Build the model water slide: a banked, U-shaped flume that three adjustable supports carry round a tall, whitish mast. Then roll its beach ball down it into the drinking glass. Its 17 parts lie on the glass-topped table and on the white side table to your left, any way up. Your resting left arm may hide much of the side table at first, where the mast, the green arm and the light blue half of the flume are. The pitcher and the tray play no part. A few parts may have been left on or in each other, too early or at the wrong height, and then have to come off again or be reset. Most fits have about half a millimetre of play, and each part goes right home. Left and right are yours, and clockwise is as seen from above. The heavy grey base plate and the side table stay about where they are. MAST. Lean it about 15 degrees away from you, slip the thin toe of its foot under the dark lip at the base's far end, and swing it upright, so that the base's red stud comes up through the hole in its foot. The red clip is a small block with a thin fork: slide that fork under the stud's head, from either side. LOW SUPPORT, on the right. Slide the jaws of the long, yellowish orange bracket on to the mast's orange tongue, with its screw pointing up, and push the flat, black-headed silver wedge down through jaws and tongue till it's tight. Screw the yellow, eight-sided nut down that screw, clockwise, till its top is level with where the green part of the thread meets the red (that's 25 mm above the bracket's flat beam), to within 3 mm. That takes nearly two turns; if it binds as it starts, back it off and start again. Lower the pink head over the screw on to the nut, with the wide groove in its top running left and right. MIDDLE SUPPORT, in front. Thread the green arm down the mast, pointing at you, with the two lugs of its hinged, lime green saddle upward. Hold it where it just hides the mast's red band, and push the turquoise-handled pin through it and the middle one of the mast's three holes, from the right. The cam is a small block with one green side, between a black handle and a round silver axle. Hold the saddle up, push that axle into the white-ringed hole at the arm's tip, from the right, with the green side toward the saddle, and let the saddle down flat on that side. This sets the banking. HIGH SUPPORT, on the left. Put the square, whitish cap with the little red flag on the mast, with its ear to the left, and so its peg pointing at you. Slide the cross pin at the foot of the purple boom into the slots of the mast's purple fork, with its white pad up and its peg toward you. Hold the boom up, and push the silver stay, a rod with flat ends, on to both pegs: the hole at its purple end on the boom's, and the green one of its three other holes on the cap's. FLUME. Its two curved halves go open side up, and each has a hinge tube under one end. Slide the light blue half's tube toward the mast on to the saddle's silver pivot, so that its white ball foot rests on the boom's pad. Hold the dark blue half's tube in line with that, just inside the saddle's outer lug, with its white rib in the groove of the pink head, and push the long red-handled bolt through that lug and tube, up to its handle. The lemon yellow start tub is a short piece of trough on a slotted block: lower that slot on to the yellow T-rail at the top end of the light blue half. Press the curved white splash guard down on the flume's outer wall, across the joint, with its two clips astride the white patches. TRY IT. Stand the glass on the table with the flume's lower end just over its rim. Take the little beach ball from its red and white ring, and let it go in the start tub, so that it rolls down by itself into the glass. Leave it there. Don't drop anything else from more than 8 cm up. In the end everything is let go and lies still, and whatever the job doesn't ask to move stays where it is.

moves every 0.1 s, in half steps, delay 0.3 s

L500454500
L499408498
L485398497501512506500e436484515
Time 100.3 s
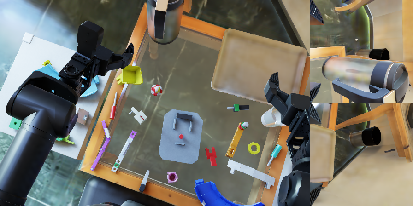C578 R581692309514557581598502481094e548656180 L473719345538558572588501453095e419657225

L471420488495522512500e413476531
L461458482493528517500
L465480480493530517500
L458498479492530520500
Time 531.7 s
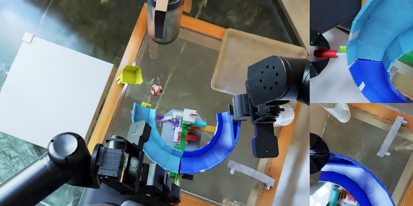C578 R555729288501600497400501492004e582598256 L511723235558572461581442513015e408654223

hold
L499502503
L500504504
L501504506
L501504506
L501504506
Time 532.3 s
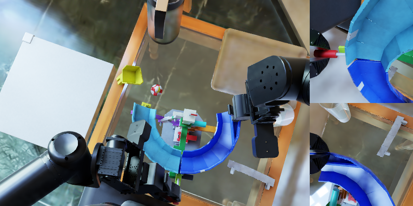C578 R555729288501600497400501492004e582598256 L511723235558572461581442513015e408654224

L501504506
L501504506503500501490
L501504506
L502504508
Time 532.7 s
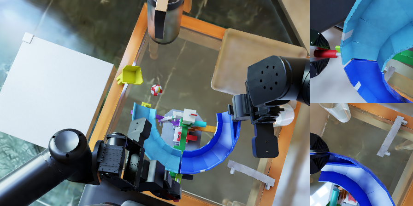C578 R555729288501600497400501492004e582598256 L511724237558572461581442513015e408654225

L502504508
L502502504
L501502502
hold
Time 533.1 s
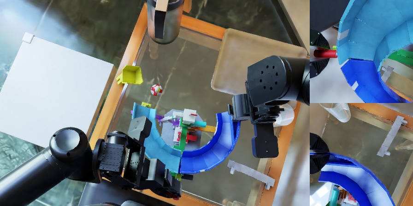C578 R555729288501600497400501492004e582598256 L512725238557572461581442512015e409654226

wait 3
L501502502
L501502506
L502504508
L502504508
L502502508
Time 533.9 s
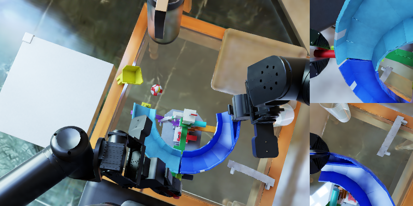C578 R555729288501600497400501492004e582598256 L512725239557572461581442512015e409654226

L502502508
L500502509
L502502508
L501502506
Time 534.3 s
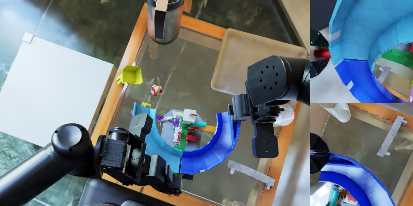C578 R555729288501600497400501492004e582598256 L512726240557572462581442512015e410655228

L501502506
L501502506
L501500506
L499500507
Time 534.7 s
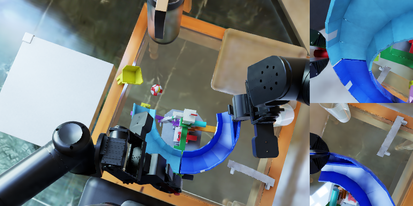C578 R555729288501600497400501492004e582598256 L512726241557572461581442512015e410655228

L499500507
L499500507
L501500506
L500502504
L500502504
L500500504
L500500504
L498502505
R500500500500500500514 L498502505502498499517
R500500500500500500509 L500500504502498499517
R500500500500500500507 L497500504500500500514
L498500492498502501505
L499500494
L502498495
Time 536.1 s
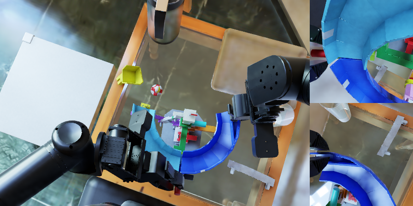C578 R555729289501600497400501493011e582598256 L512726242558572462580442513027e410655229

L503498496
hold
R500478500 L484480508
R500456500 L468458521
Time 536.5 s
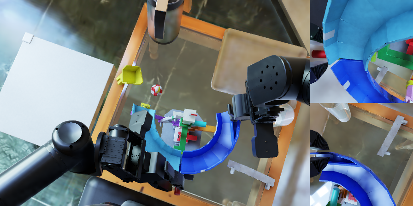C578 R555729289501600497400501493012e582598256 L512726242557572462581442512030e410654229

R505444504 L453454535503492501489
R505444502 L452452538502484504489
R504466500 L449458535501474506492
R504490500 L450460539501466506500
R505500497 L448466538500464509500
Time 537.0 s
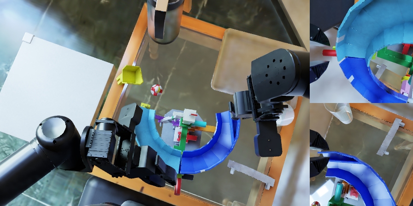C578 R554720289501600497400501492012e584593256 L506718246559572464580443515025e404652227

R505500497 L449470542500466509500
R505500497 L453478549498466510500
R505500497 L452488556497464513500
R504500498 L473492534499480507500
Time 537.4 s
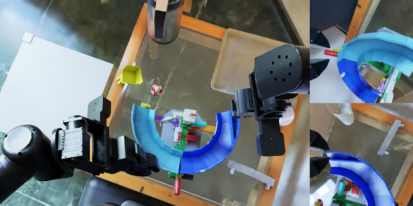C578 R554717289501600497400501492012e585590255 L496710254562576478577447534020e395647217

L476498537496482506500
L468502557496472509500
L476502546497478508500
L477506543497482508500
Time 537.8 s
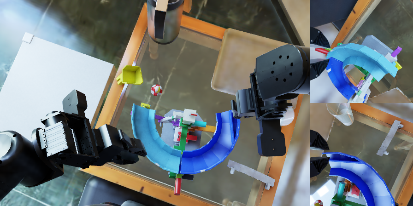C578 R555717289501600497400501492012e586590255 L489708263560579489572452550020e394644211

L472510559497476511500
L476508553497478511500
L478510554497480511500
L474514563497476511500
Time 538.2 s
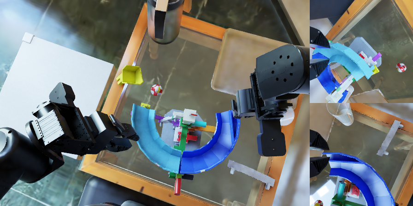C578 R555717289501600497400501492012e586590255 L483709273556583496566458562020e396645210

L476510558497478508500
L478514554496478509500e504510529
L474520563495474512500e505512540
L480516553497480508500
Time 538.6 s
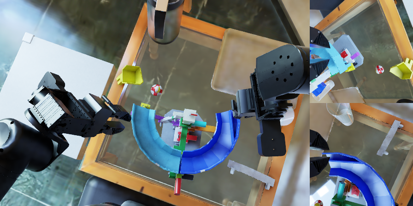C578 R555717289501600497400501492012e586590255 L478712284550587502558465574020e400648212

L485524550496482506500
L484536556495478507500
L485534555496478506500e514512540
L493542548496478502500e508508538
